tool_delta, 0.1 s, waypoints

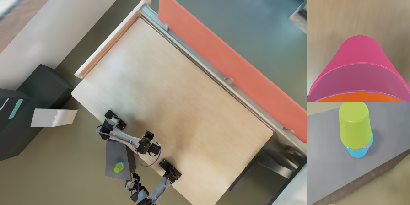R -220 1447 -645, -67 70 26, 34 -2 94, 83. L -51 1140 -217, 3 100 -1, -43 1 -90, 73. Camera 1300, 0 100 5, 100 0 0

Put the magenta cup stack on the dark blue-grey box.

R500500500500500500501 L457560501500497522495
